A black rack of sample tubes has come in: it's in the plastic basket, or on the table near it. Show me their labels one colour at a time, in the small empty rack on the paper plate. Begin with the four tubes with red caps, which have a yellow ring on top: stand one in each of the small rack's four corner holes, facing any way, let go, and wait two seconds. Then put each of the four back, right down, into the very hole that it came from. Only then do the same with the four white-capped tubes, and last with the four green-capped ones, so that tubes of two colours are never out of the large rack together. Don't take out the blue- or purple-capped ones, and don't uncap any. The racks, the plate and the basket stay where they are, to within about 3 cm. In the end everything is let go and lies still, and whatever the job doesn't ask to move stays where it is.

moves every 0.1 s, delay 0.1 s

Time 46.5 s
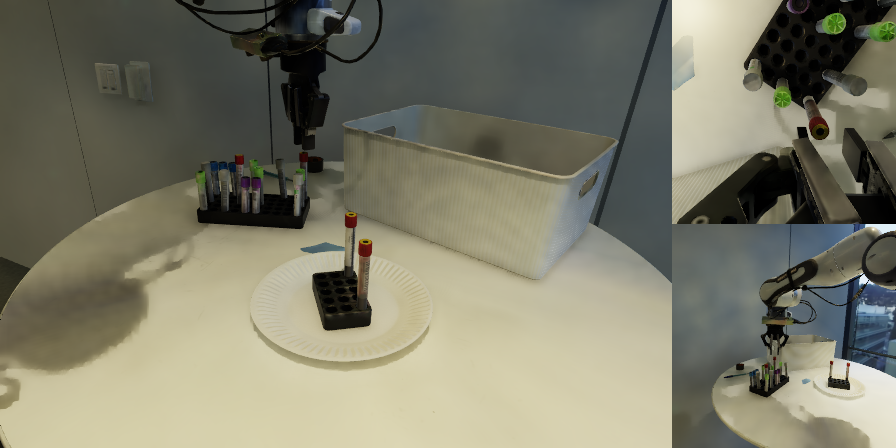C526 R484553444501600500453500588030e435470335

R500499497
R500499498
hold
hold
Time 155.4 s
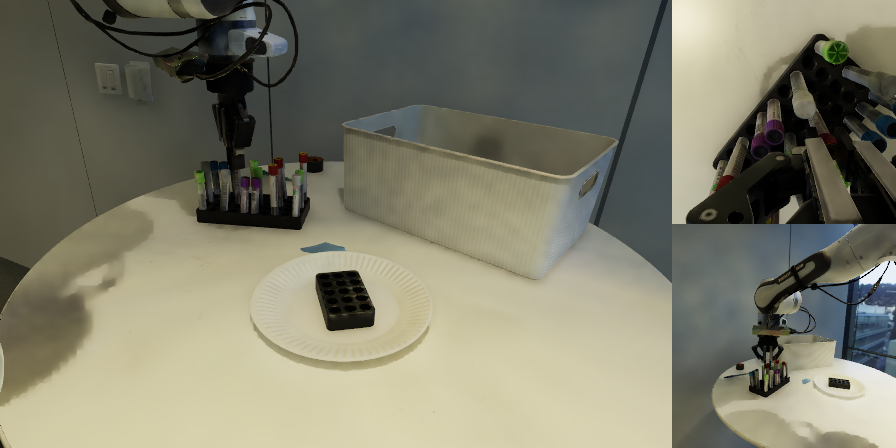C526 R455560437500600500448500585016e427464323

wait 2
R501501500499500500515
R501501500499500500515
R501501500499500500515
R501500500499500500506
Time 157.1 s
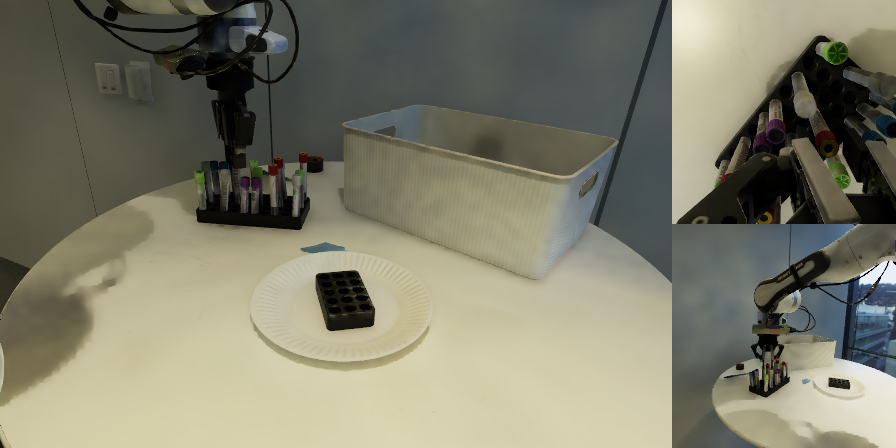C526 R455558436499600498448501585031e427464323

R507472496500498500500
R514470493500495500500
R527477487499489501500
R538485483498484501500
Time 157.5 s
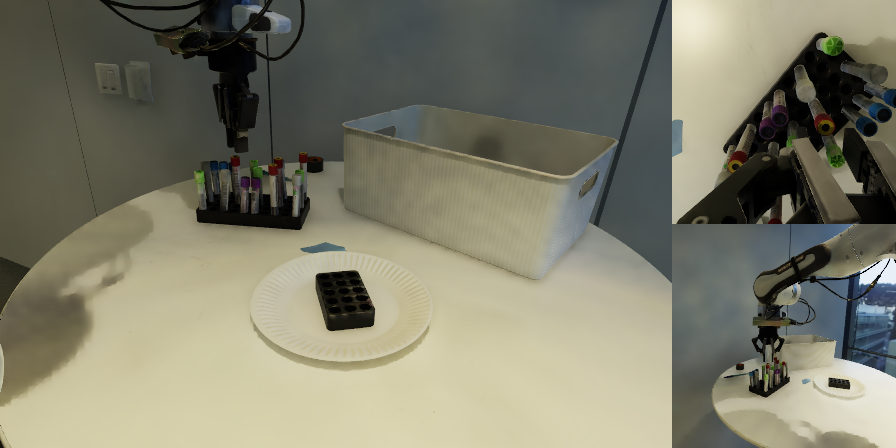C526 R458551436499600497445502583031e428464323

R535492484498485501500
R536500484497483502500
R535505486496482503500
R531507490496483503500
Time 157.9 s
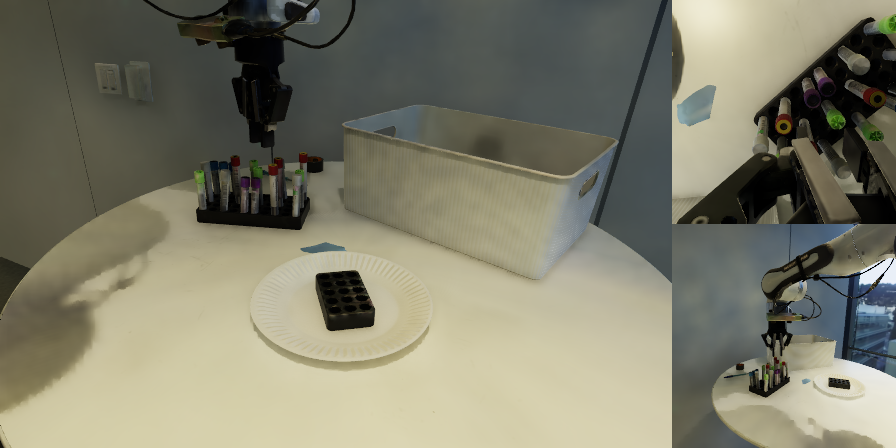C526 R469549431499600495434503575031e429464323

R529509493497486502500
R525510495498488502500
R521509495499490502500
R518507495499491501500
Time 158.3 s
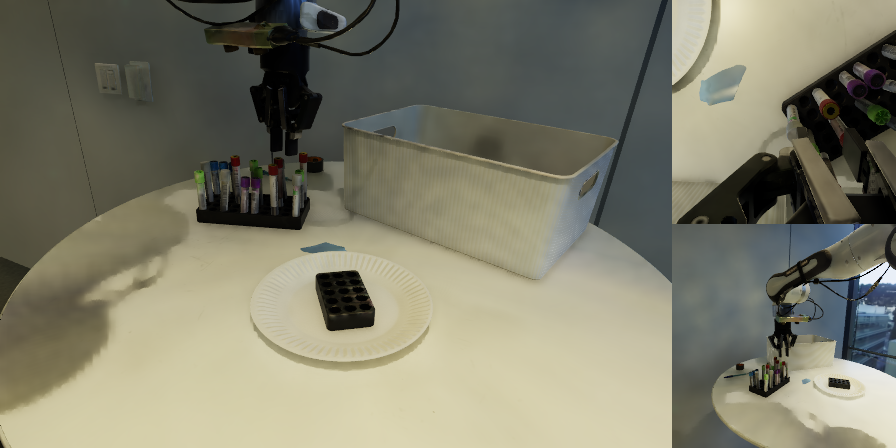C526 R477552428497600491424504565031e432465325

R514504496499493501500
R509505498500495501500
R505507500500497500500
R503509500
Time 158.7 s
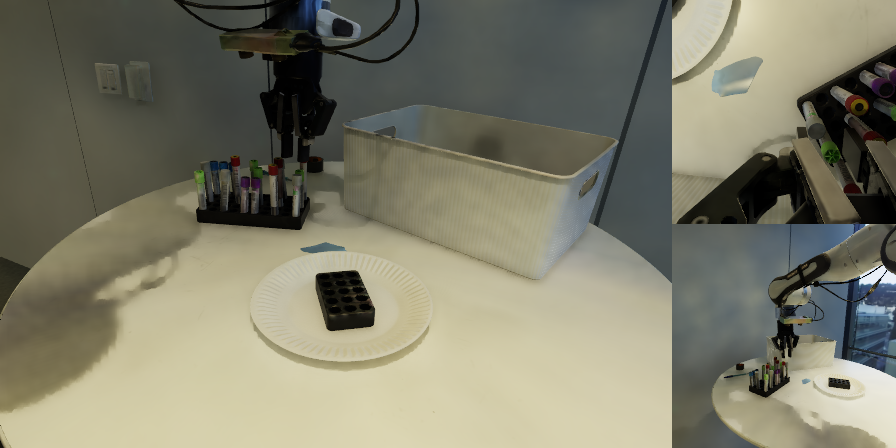C526 R482553426497599490420503560031e433466326

R502510501
R503511501
R503510501
R503508501
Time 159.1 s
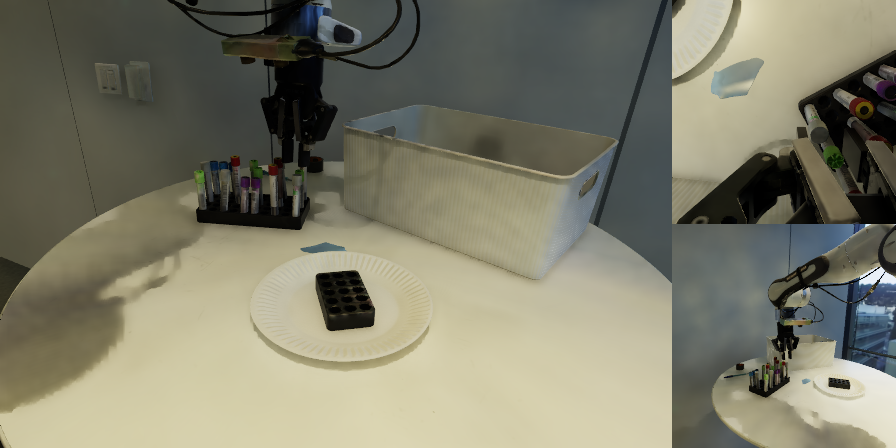C526 R481556426496599488420504560031e434466327

R503506501
R503504502503499499500
R503503502503499499500
R503503502503499499500
R503503501
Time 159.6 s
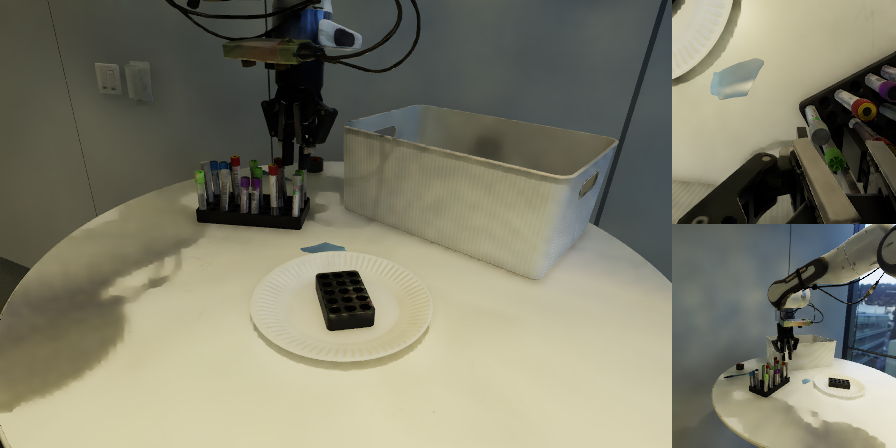C526 R482556426496599488420504559031e434466327

R501503500
R500503499
R499501498
R498499498
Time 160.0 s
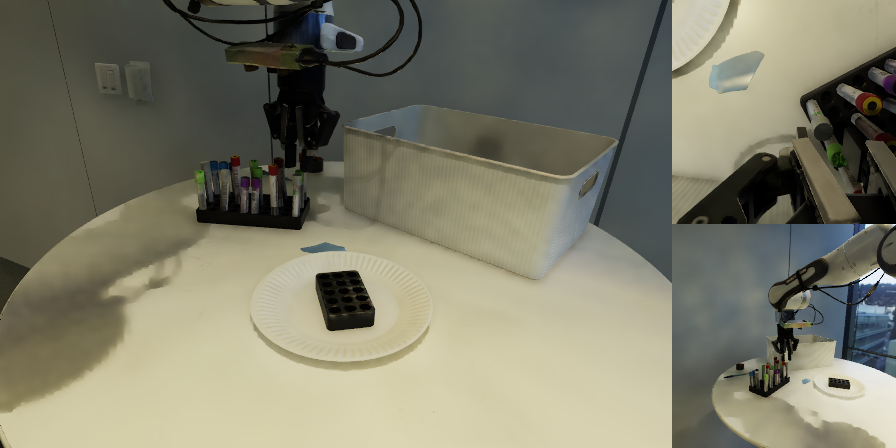C526 R483558427497599490419503559031e434466327

R498497498
R498497498
R499497498
R499498499
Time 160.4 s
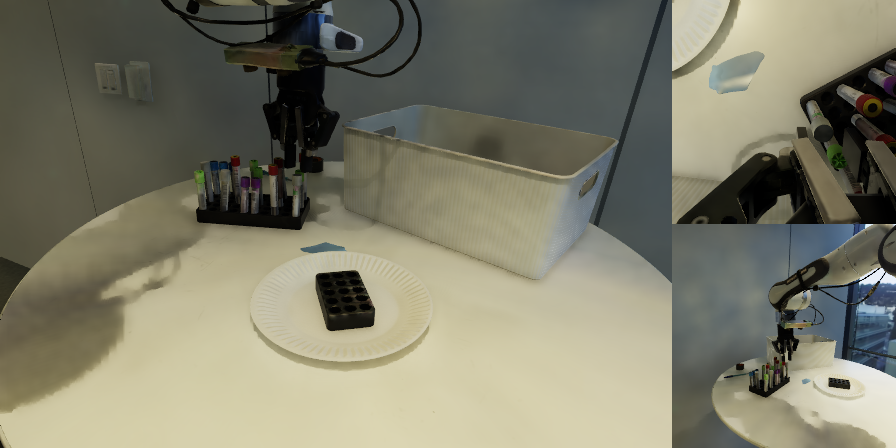C526 R482557426497600491419503559031e434466327

hold
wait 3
R500505500
R499509500
R499515500
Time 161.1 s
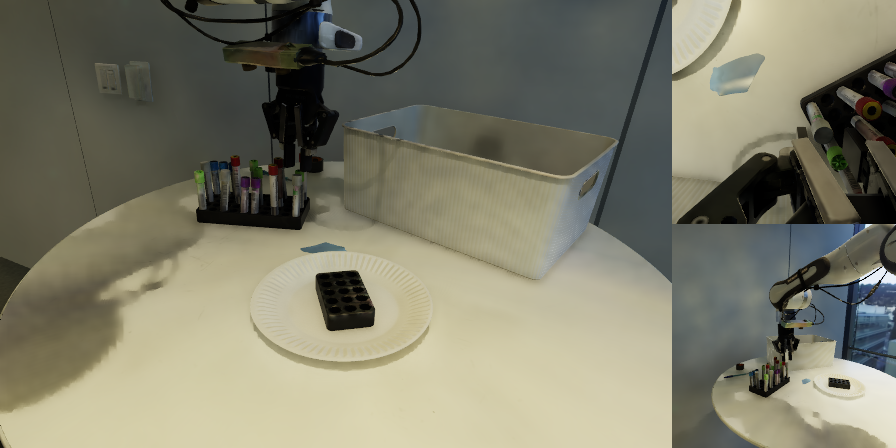C526 R482557426497599490419503559031e433466326

R499520501
R500520501
R500520502
R501514503
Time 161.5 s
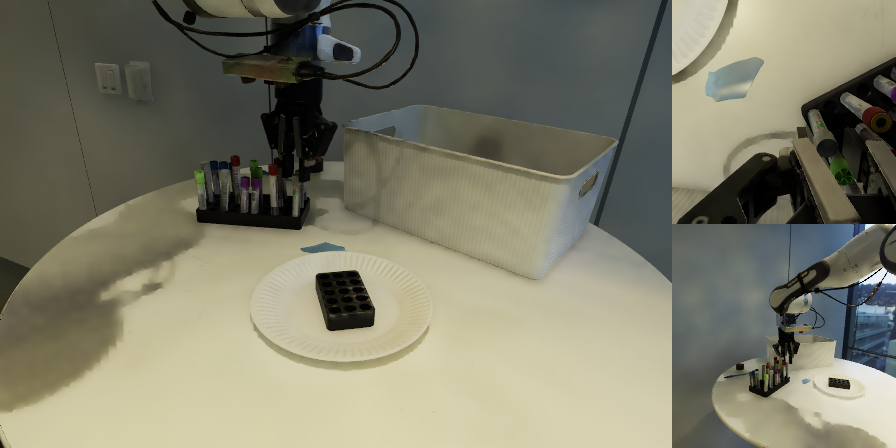C526 R482562425497599490419503559031e433466326

R501509504
R502505505
R502503505
R502503505
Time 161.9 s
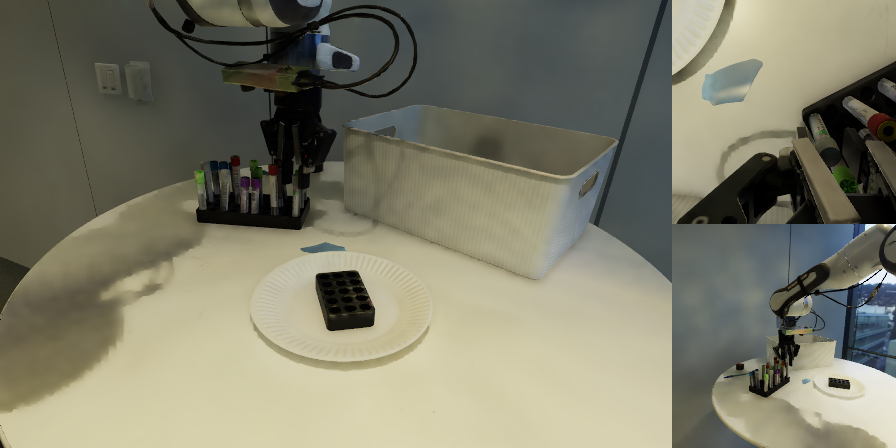C526 R482564425497600491419503559031e433466327

R502502504
R501501504500500500470
R501499503500500500470
R501498503500500500473
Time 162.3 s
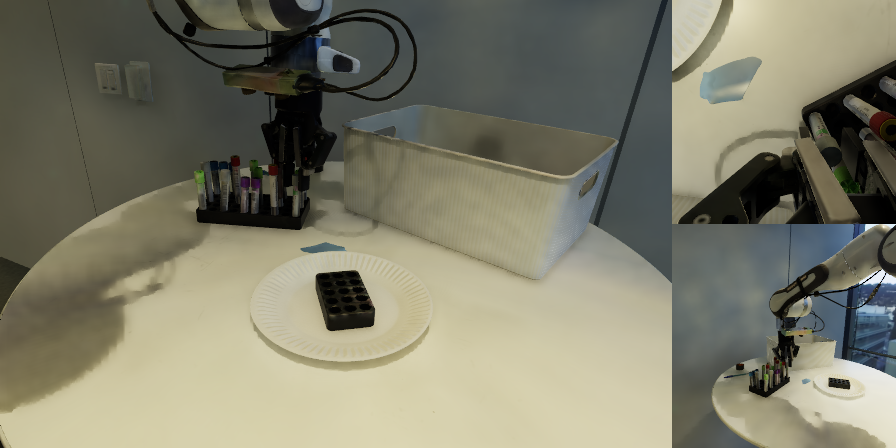C526 R482565425497600491419503559022e434466327

R501498502500500500483
R500499501499500500484
R500499500499500500484
hold
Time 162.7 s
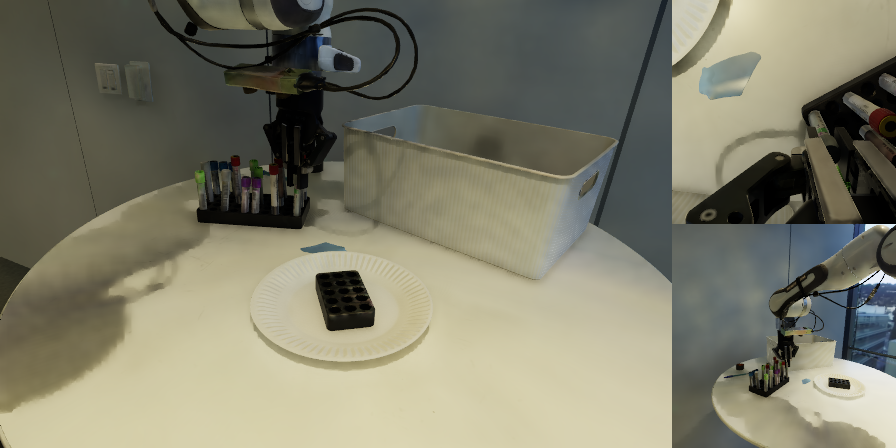C526 R482565426497600491419503559017e434467328

R499500498
R499500497
R498500497
R498495498498500501490
R498491498
R499487499
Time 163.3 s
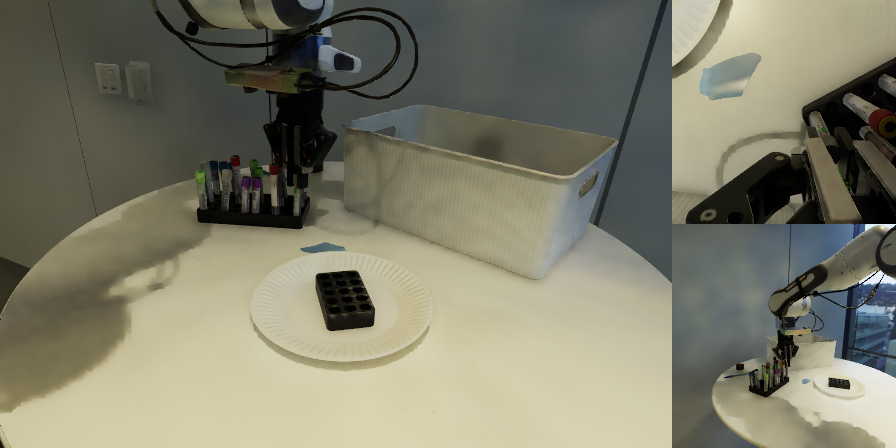C526 R482564426497599490419503559017e434467328

R499485500
R499482501
R499479501
R502476494
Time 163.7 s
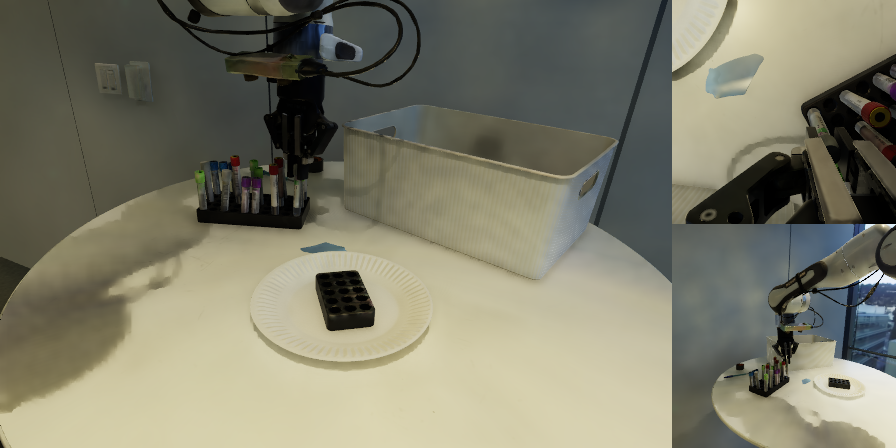C526 R482560426496599489419504559017e434467328

R505474487
R510477473
R516480461502500500490
R517485457
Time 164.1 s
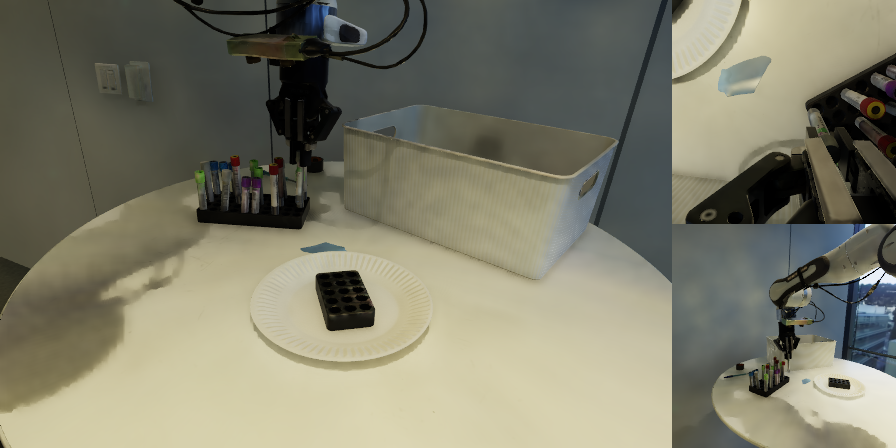C526 R485553423496599489419504559017e434466325

R517491451503500500490
R515495448504499501490
R514497446505499501490
R508499459505499501490
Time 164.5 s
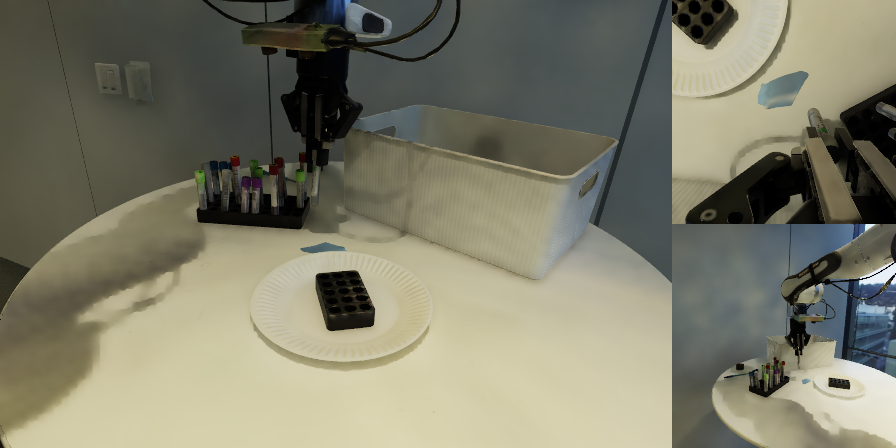C526 R491551413495599489420502559017e433464319

R508500460506500501490
R508501461506500501490
R512502456507500501490
R509502466506500500490
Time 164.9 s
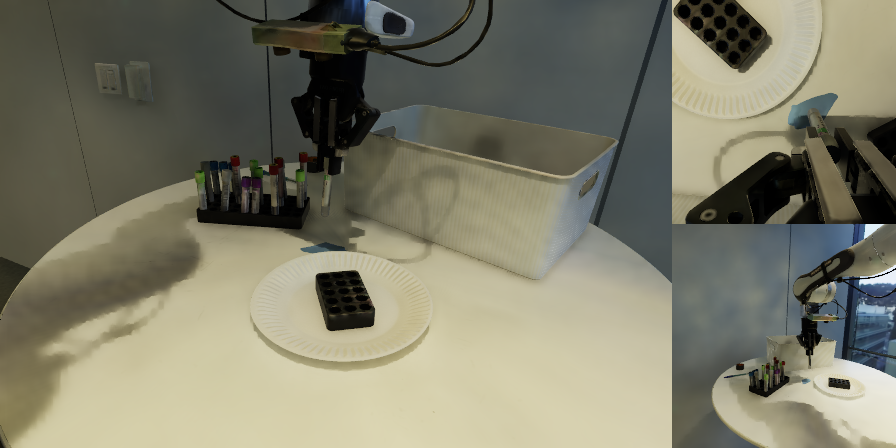C526 R496550400493599491420499560017e431462311

R509503464506499500490
R509503463506499500490
R511504462506499500490
R509503468506500500490
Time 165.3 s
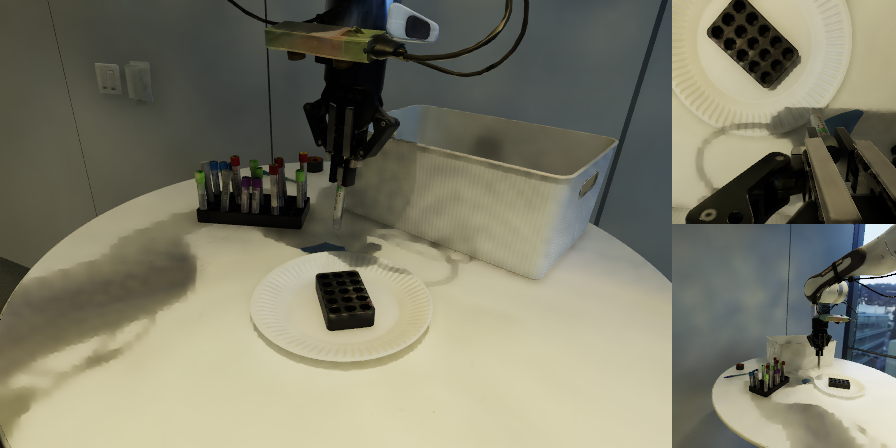C526 R501550390491599493420497559017e429461305

R508504471505500499490
R505505476505500498490
R504506479504499498490
R504507481504499498490
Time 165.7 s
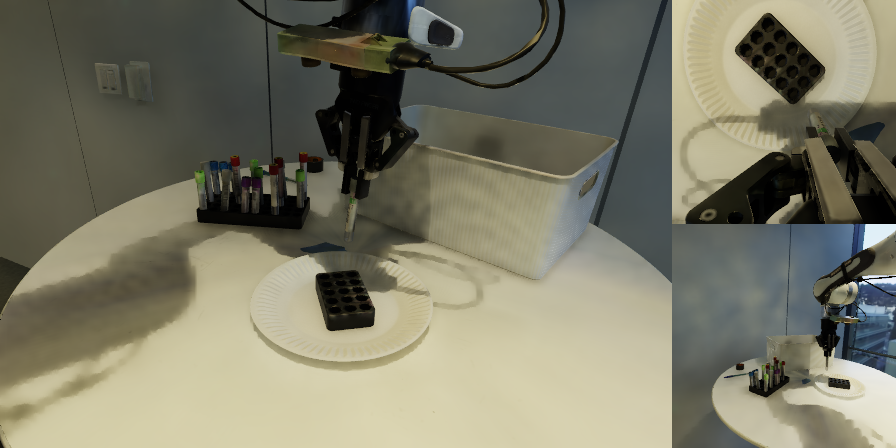C526 R503551383490599495420495560017e428460302

R504506484504499498490
R502507488503499497490
R501509491503499497490
R500510494503499497490
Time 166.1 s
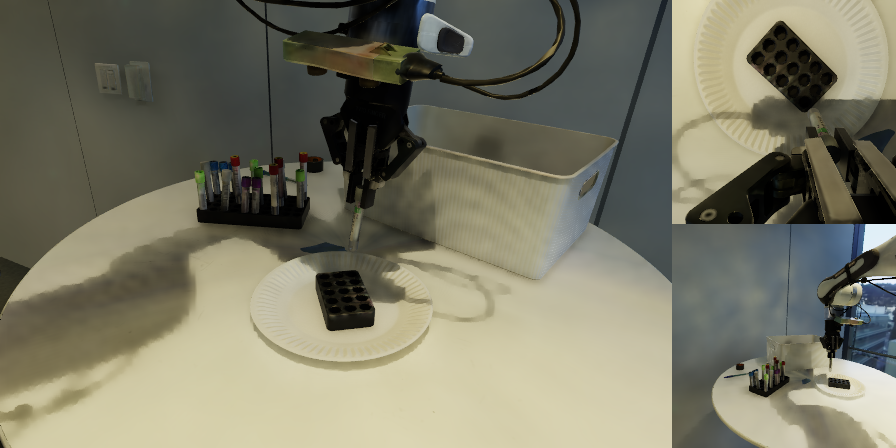C526 R505552379490599496420494560017e428460300

R500512494503500497490
R500512494502500497490
R500509494502500498490
R501506495502500498490
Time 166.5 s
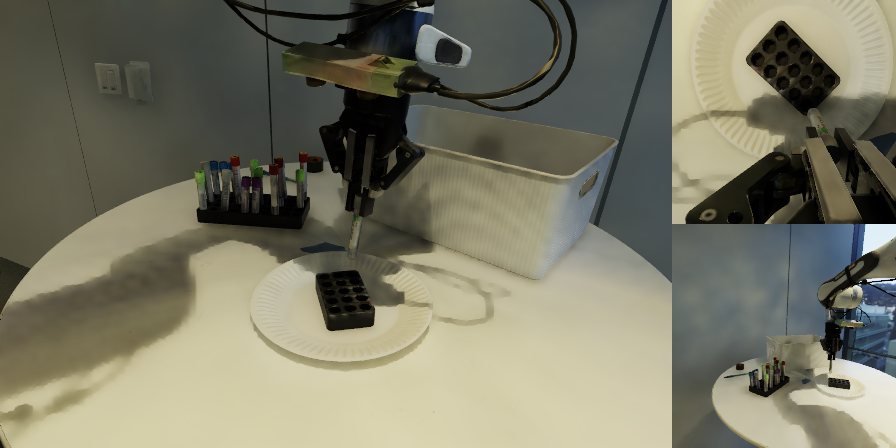C526 R504555379490599496420494560017e428460300

R502504496503500497490
R502503496503499497490
R501503496503499497490
R501503496502499497490
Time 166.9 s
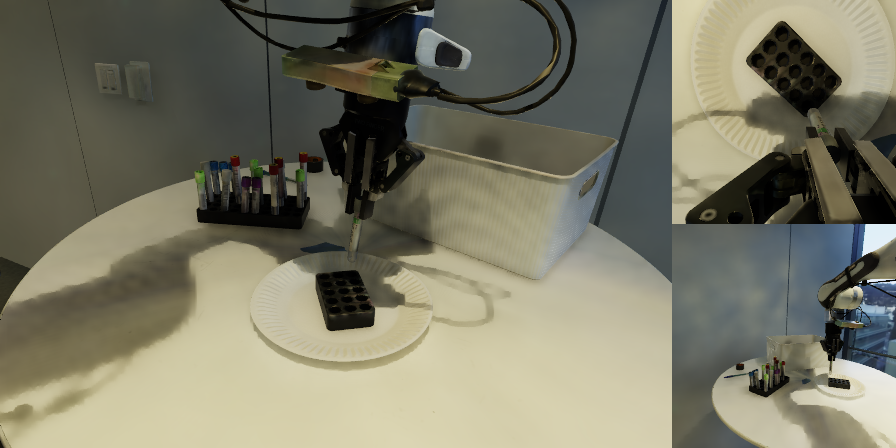C526 R505555379490599497420494559017e427460299

R500502495
R499500496
R499499497
R499499498
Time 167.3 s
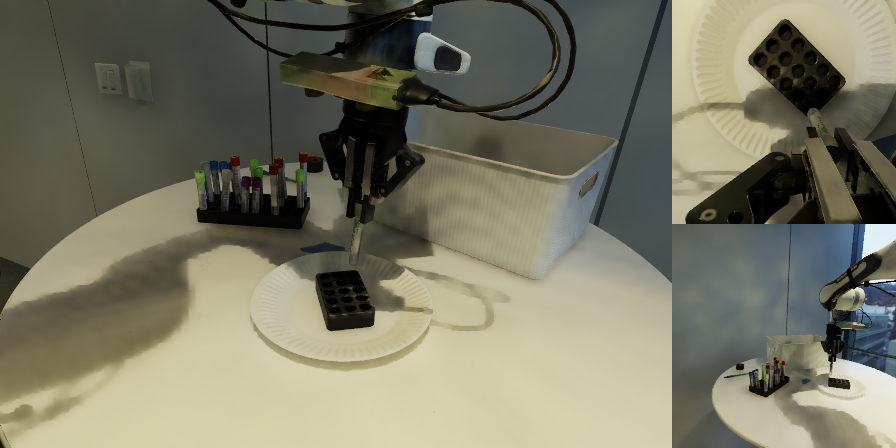C526 R505556378492600498420494559017e427460298

hold
hold
hold
R501500502
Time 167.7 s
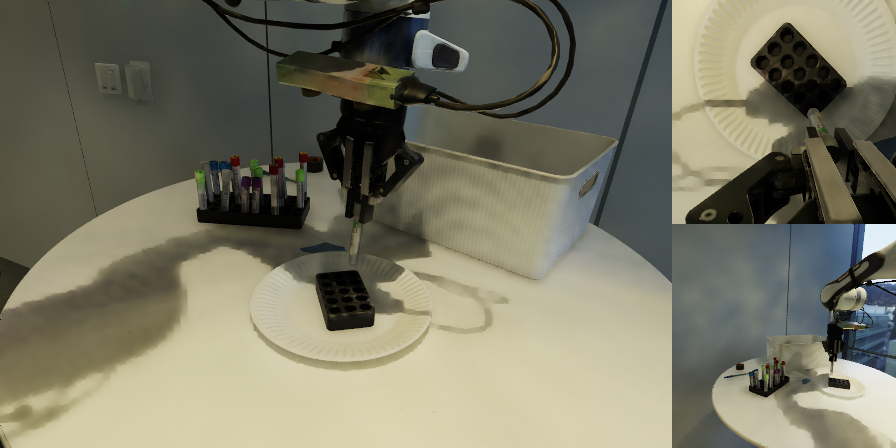C526 R504556378493600498419495558017e426460297

R501500502
hold
R502500501
R502501501
R502501501
R502501501
R502501501
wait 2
R501499502
R501499501
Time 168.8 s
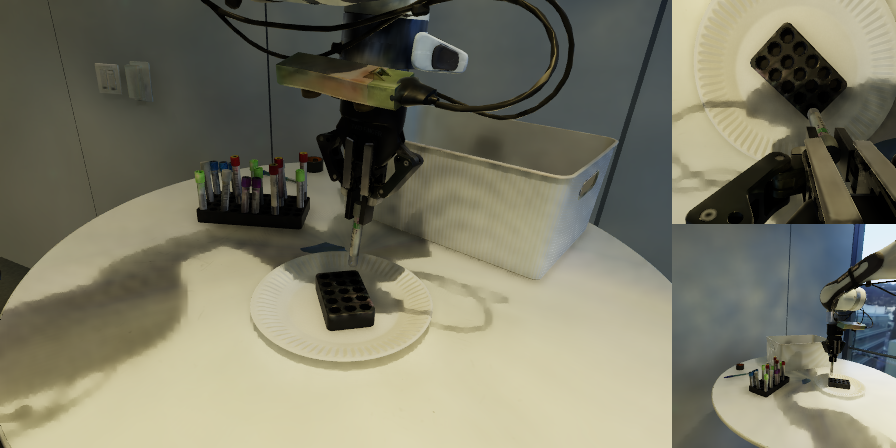C526 R505556378493600498419495559017e426460297

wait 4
R499502499
R498505499
R498507499
R498509499
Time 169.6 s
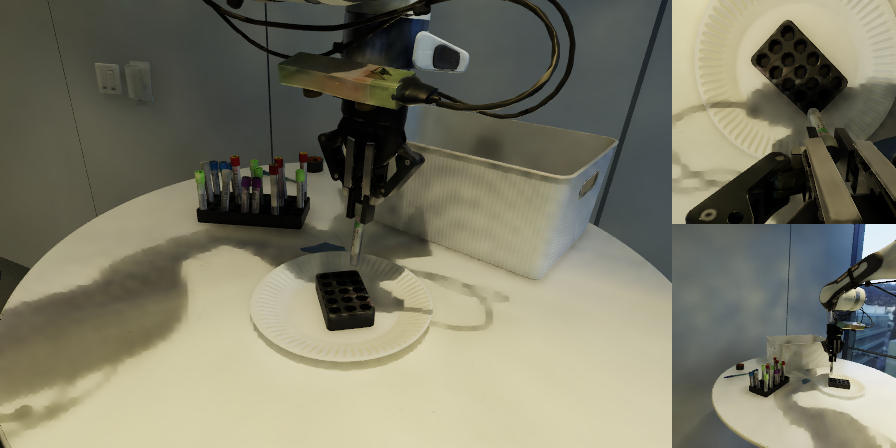C526 R505556378493600498419495559017e426460298

R498511499
R498511499
R497509499
R497506498
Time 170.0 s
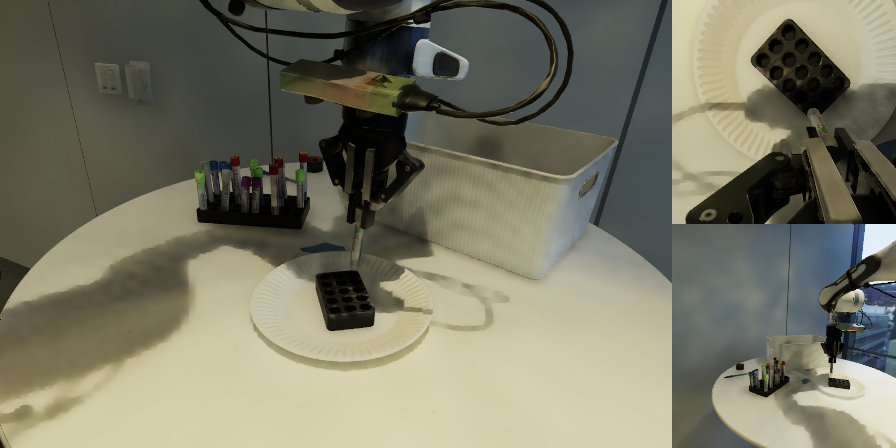C526 R505559378493600497419496559017e427460299

R497504498
R497503498
R497503498
R497503498
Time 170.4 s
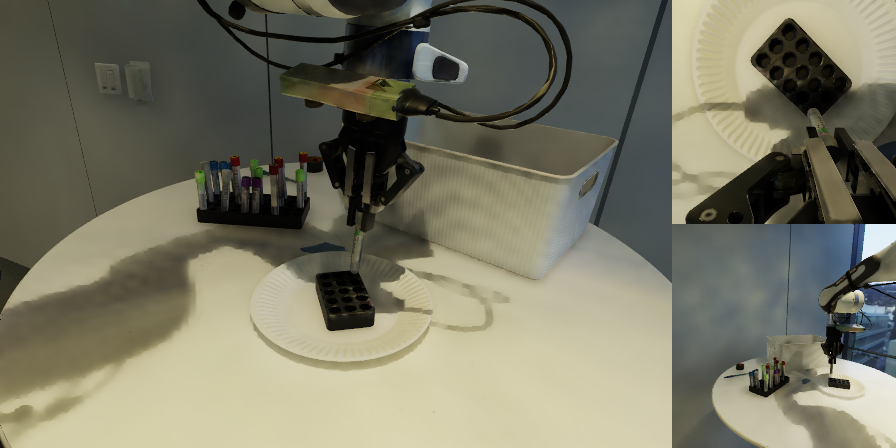C526 R505559378493600497419496559017e427460299

R497501498
R497500499
R498501499
R498503499
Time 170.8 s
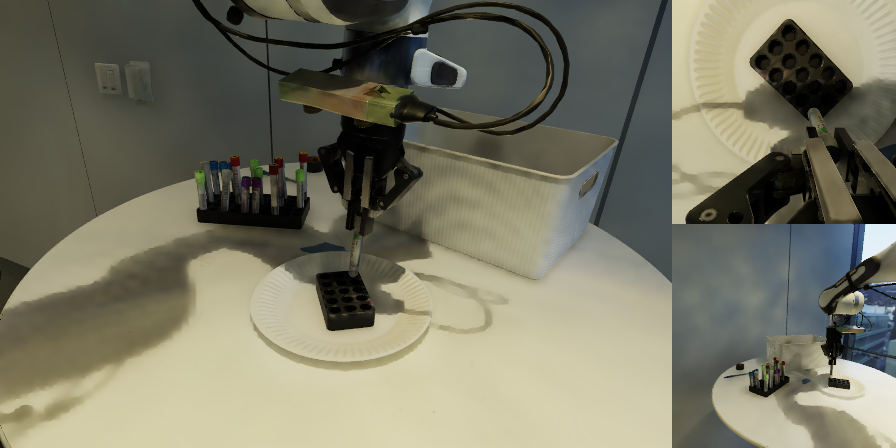C526 R505560378493600497419496559017e427460299

R498504499
R499506500
R499507500
R500507500
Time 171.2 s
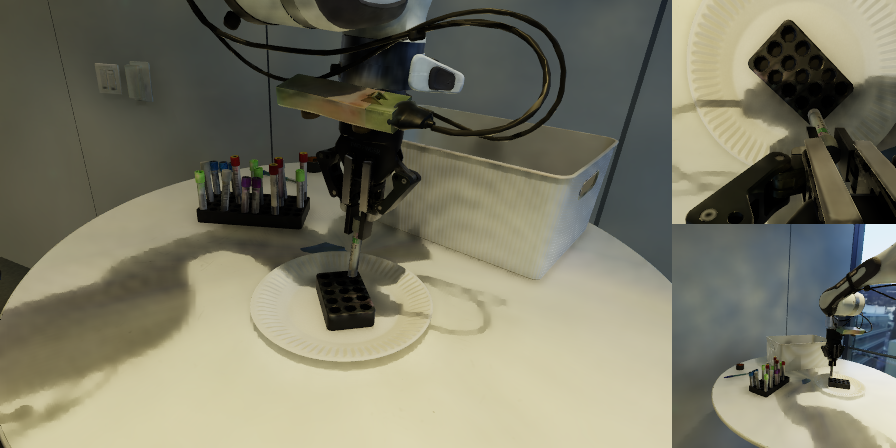C526 R504562378493600498419496559017e427460299

R500507500
R500506500
R501504501
R501502501
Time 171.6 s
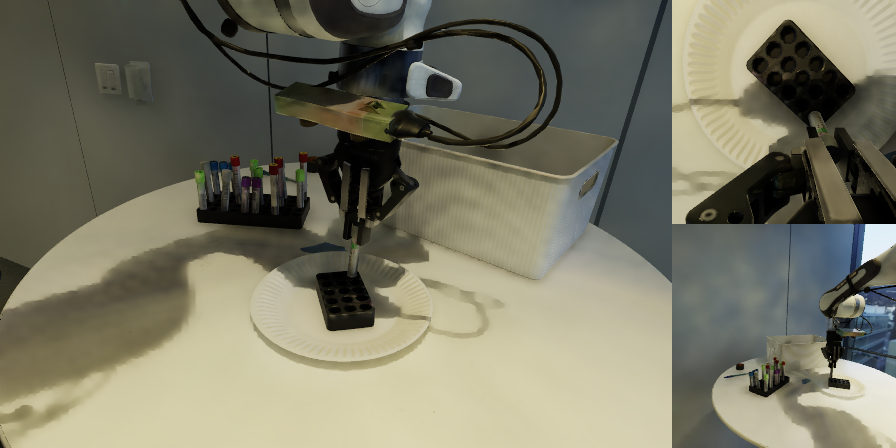C526 R504564377493600498419496559017e427460299

R501501501
hold
hold
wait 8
R501500502
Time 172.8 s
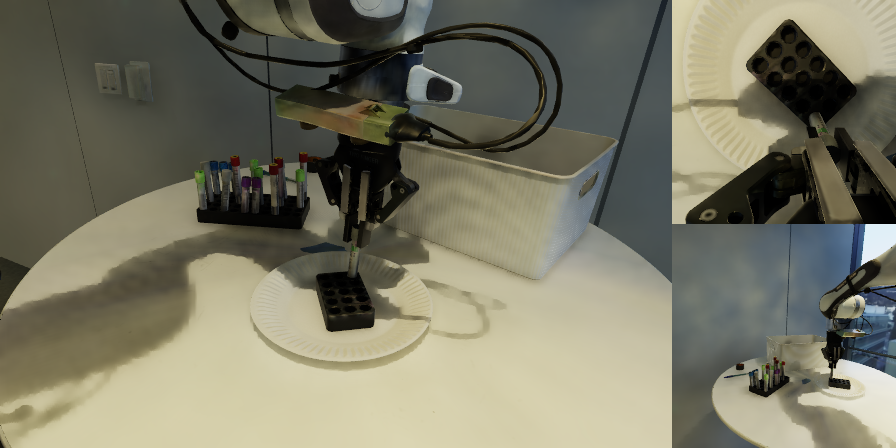C526 R504564377493600498419495559017e427460299

R501499502
R501499502
R500499502
hold
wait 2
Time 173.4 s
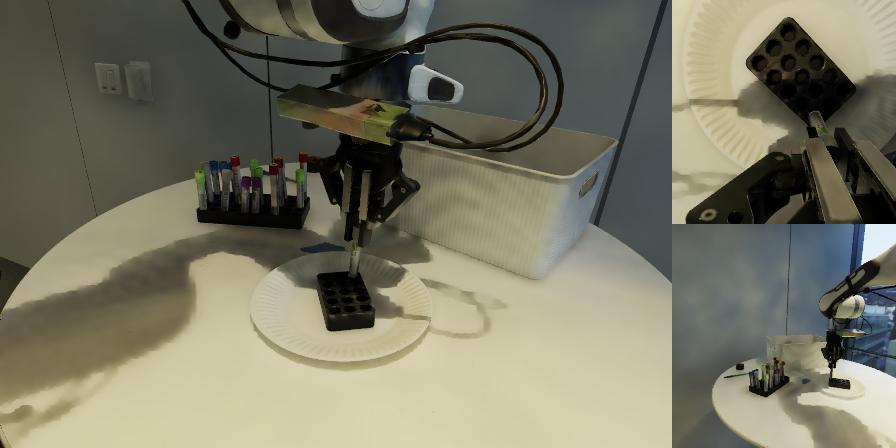C526 R505564378493600498420495559017e427460299

hold
R499500500500500501514
R499500500500500501514
R499500500500500501514
R500500499500500500506
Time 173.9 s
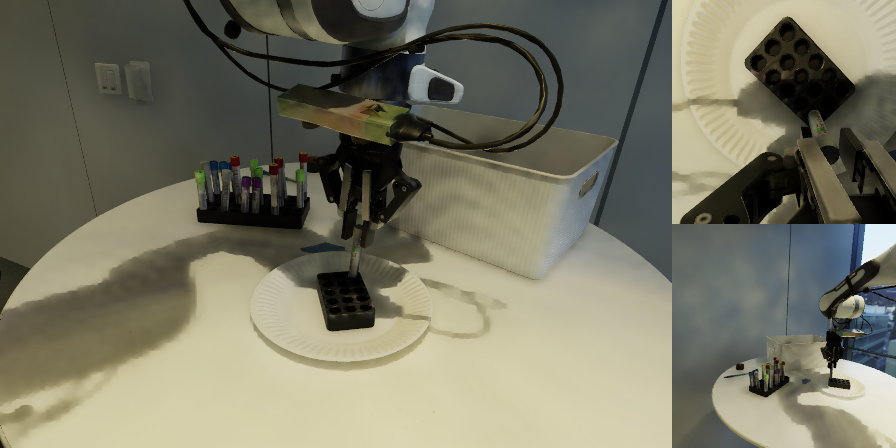C526 R504564378492600498420495559031e427460299

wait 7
R498494498
R498488498499499501500
R498480498
R498473497
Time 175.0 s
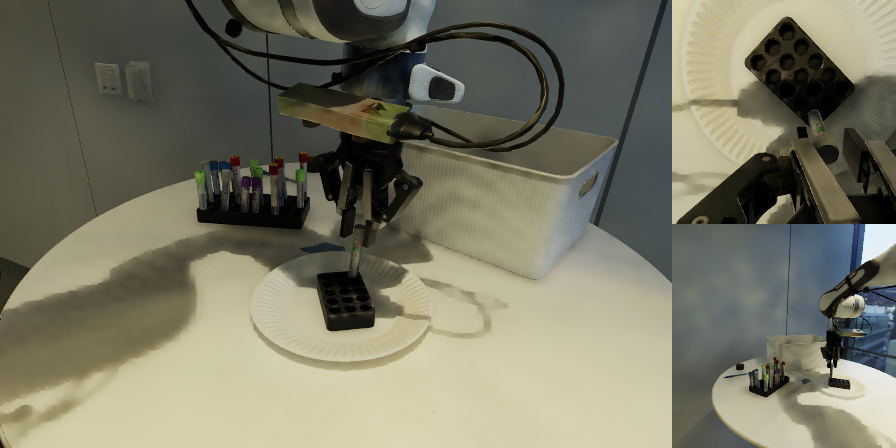C526 R505563378492600498420495559031e427460299

R491470505500500500500
R483468512500501500500
R472474521499503499500
R465479528499505499500
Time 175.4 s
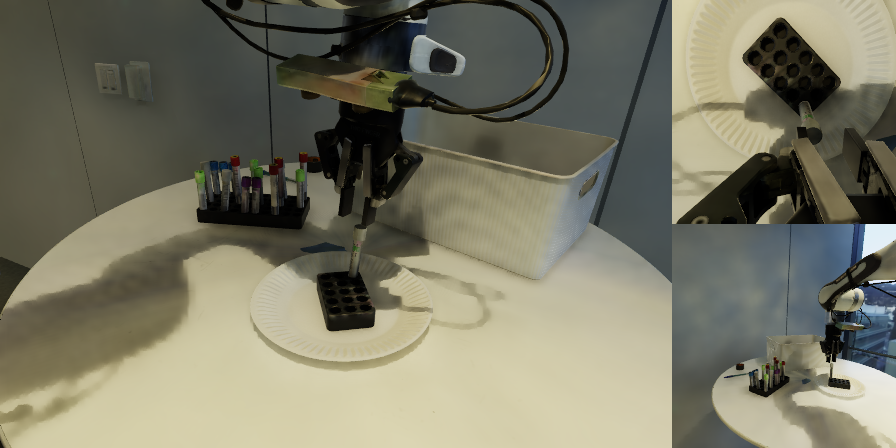C526 R502555381492600498419495559031e426460298

R461484532499505499500
R470490523499505500500
R472492522498505500500
R471493523498506500500
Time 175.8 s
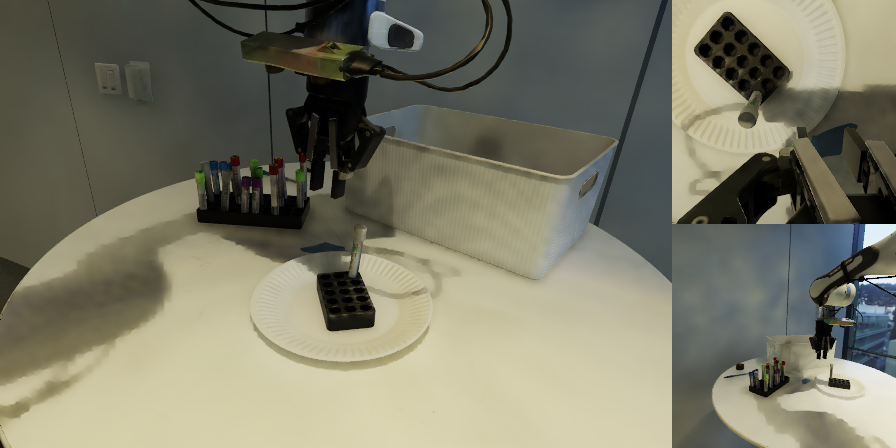C526 R493552390493600498421496561031e425460299

R467493529497507500500
R472495525497506500500
R472496528497506500500
R472498529496507501500
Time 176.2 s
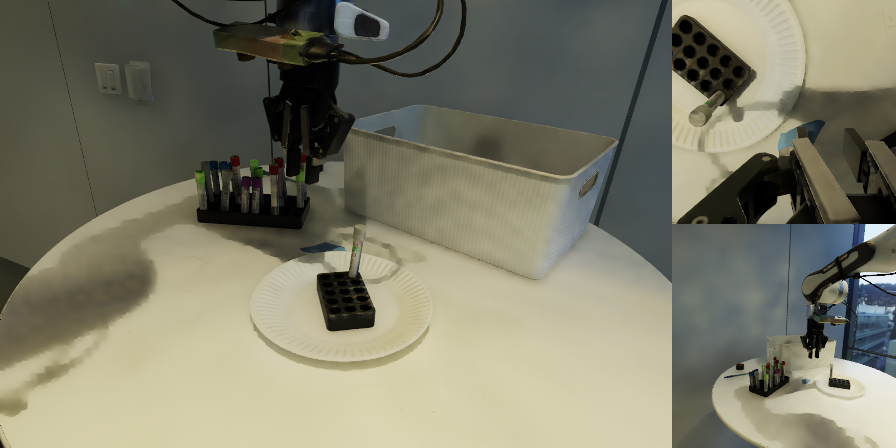C526 R484550397493600497423497564031e425460301

R469499533495508501500
R474499527496506501500
R473500529496506501500
R472500530495507501500
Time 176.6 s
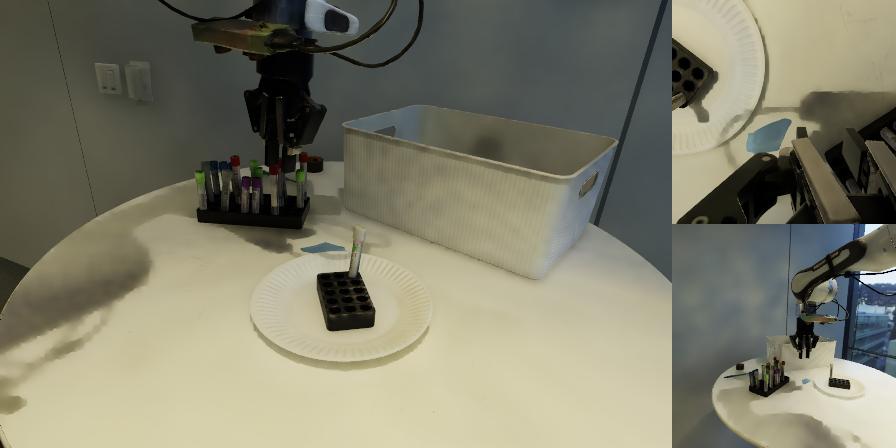C526 R476550406493600495426498567031e425460305

R468499533495507501500
R474499528496506501500
R473501530496506501500
R472502531496507501500
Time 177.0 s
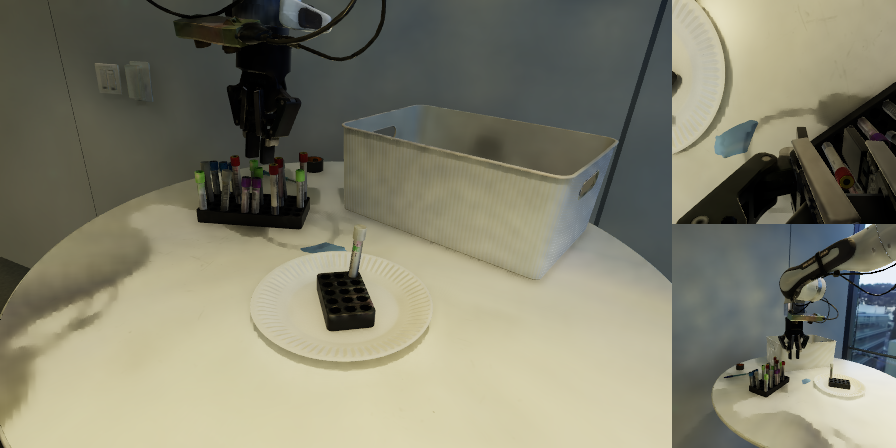C526 R468549414492599493428500570031e426461311

R469502534496507501500
R473502529497506500500
R475505527497505500500
R478506523498505500500
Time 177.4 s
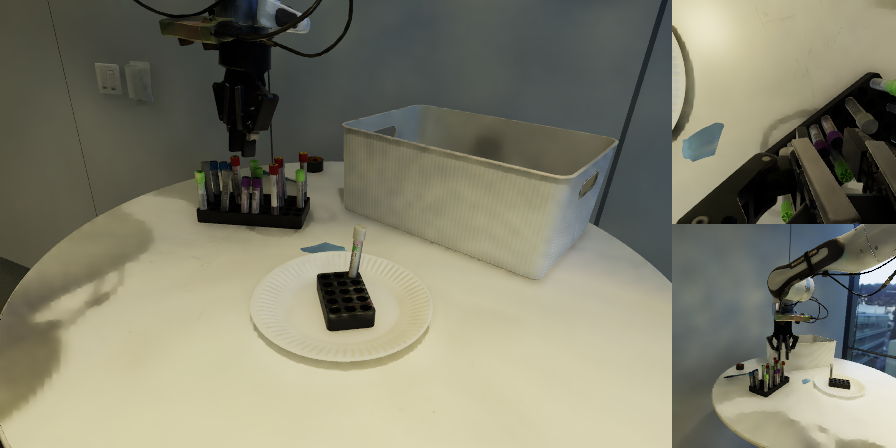C526 R460550422492599491431501572031e427462316

R481507520498505500500
R483507518498505500500
R486506516498504500500
R490507512499504500500
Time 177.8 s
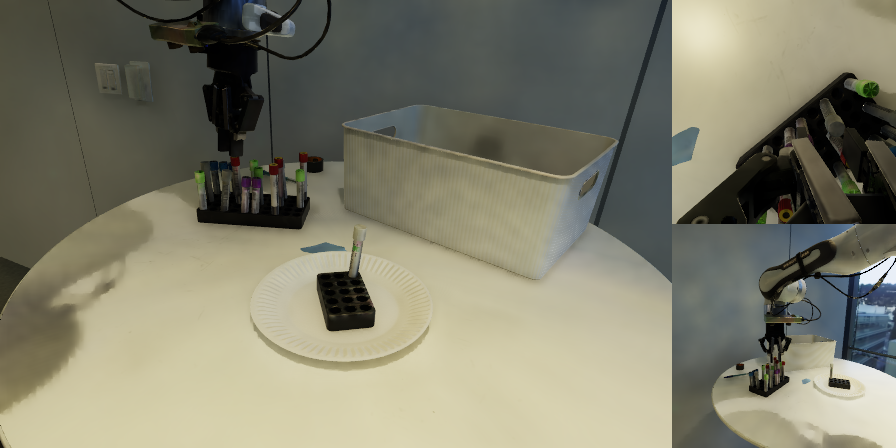C526 R454552428492599490433502574031e427463321

R493509508499503500500
R496510506499503500500
R497511505500503500500
R497511506500503500500
